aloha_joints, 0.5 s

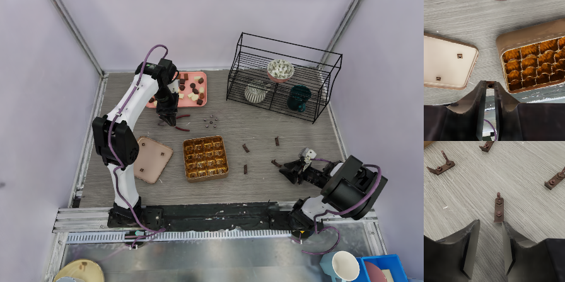R joints -42 86 23 -39 -71 -99, 204 -283 37, 57 76 -31, 78 -62 -7, 30. L joints -17 116 111 -80 6 -15, 347 171 158, 5 -13 -99, -4 -99 13, 12. Camera -133 0 939, 45 2 -89, 2 -100 -1
[-0.302, 2.023, 1.936, -1.400, 0.112, -0.260, 0.13, -0.724, 1.509, 0.405, -0.686, -1.242, -1.728, 0.34]

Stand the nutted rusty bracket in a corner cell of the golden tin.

[-0.318, 2.039, 2.005, -1.448, 0.148, -0.285, 0.00, -0.733, 1.523, 0.411, -0.642, -1.315, -1.755, 0.34]
